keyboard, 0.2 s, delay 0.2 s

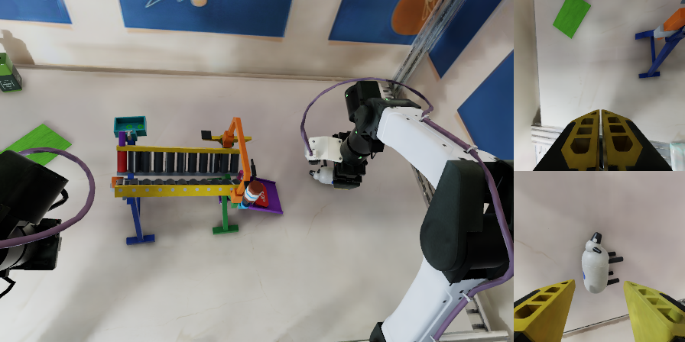R 273 640 433, 1 98 20, 5 -20 98, 63. L -275 523 183, -21 91 37, 98 19 8, 0. Camera 699, 10 84 54, 99 -12 0

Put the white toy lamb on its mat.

R> d1 f7 x1
